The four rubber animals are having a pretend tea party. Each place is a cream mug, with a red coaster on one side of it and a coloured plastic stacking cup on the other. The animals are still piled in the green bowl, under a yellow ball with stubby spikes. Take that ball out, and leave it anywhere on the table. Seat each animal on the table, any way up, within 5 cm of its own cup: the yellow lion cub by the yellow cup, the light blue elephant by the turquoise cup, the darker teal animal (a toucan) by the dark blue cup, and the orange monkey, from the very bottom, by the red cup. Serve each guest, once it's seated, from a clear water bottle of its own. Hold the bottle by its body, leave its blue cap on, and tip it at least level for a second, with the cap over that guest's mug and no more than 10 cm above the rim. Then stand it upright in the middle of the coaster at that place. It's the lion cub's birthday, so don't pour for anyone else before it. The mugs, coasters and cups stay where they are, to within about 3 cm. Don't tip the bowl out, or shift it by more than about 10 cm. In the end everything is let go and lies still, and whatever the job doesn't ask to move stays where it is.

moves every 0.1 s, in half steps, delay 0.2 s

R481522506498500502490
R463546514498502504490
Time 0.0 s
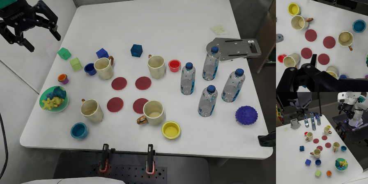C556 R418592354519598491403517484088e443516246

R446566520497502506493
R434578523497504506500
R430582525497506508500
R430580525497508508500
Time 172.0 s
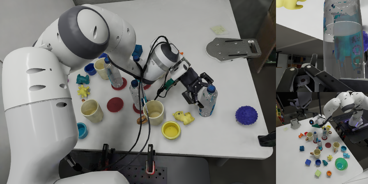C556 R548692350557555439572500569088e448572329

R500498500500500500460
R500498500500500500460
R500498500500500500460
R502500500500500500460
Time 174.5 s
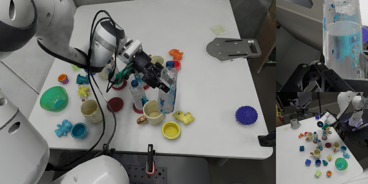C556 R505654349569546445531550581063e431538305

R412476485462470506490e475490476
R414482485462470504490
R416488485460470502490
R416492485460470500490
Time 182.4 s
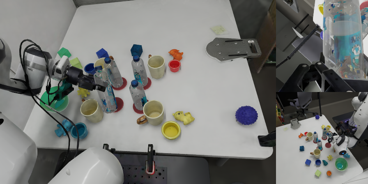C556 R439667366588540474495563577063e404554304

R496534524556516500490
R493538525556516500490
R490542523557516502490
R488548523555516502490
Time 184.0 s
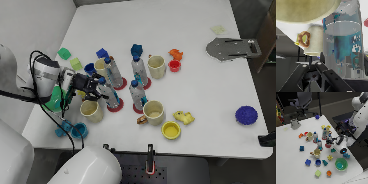C556 R437685371582555487515501599063e400557303

R494536521e477542506
R494532521e474542505
R496526522
R496520522
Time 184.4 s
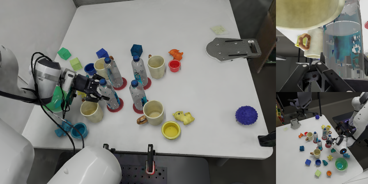C556 R437687371582556486516501599062e399558303

R496516524
R496516524
R498514520
R499512514
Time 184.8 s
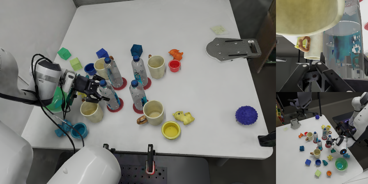C556 R437688371582555487516500599062e398560303

R499506508
hold
hold
R500496496
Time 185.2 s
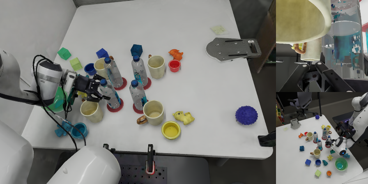C556 R437690374583555488514500599062e397563304

R502496496
R502496496
R502496496
R501496494
R501496494
R501496494
R501496494
R501496494
R501496494
R499496494
R500496496
R500496496
hold
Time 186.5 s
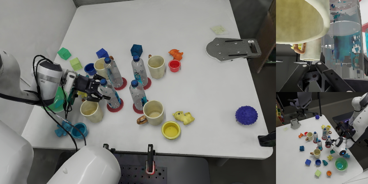C556 R437690374583555488514500599062e396563304

hold
hold
hold
hold
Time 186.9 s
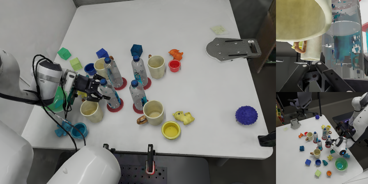C556 R437690374583555488514500599062e397563303

hold
R498502500500500500525
R498502500500500500525
R498502500500500500525
R498502500500500500518
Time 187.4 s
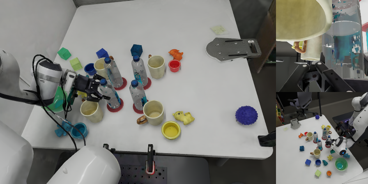C556 R437690374583555488514500599066e397563303

R462478506500500500510
R427454512
R411444513
R411446515
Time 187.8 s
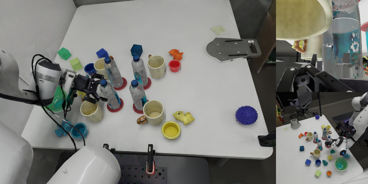C556 R435688374583555488514500599087e396562303

R439456512
R467466509
R487484507
R497496506
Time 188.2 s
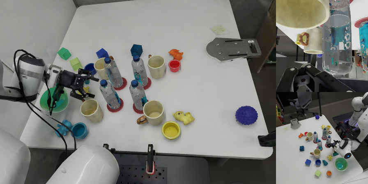C556 R423679375583555489513499599087e395559300

R499502506
R499506506
R499506506
R499506506
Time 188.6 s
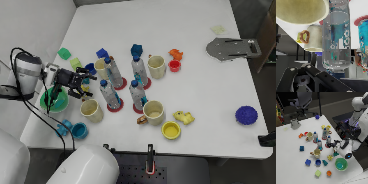C556 R422677375583555489514500599087e396558299

R499506506
R501508506
R500508504
R500508502
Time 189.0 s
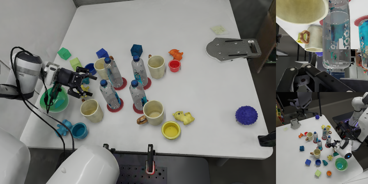C556 R422677375582555488514500599087e396558299

R498506502
hold
hold
hold
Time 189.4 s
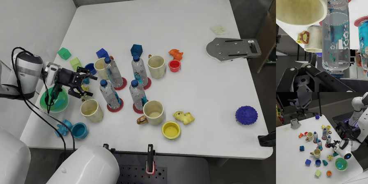C556 R422678376583555488514500599087e395559300

hold
hold
hold
hold
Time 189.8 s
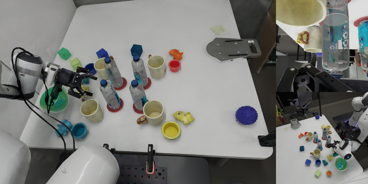C556 R422678376583555488514500599087e395560300

hold
hold
hold
hold
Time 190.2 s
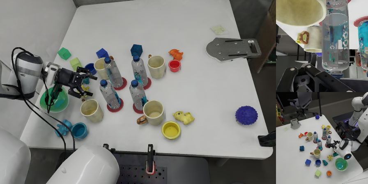C556 R422678376583555488514500599087e395560300

hold
hold
hold
hold
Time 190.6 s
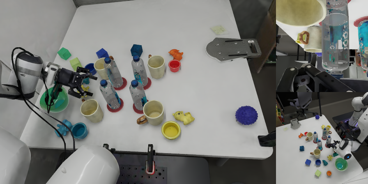C556 R422678376583555488514500599087e395560300

done
